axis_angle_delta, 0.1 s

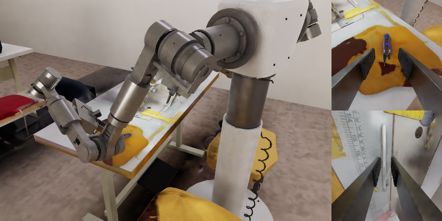R 443 -11 31, 33 12 -94, 88 32 35, 19. L 388 410 66, -24 -66 -71, -94 35 0, 45. Camera -407 830 655, 63 -60 -49, -69 -73 1

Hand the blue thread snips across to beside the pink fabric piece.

right position: -1.3 -0.5 2.0; rotation: 0.78 -0.26 -0.56 0.1; gripper: 3.2
left position: -0.1 -0.2 -0.1; rotation: -0.98 0.17 0.05 0.2; gripper: 4.4
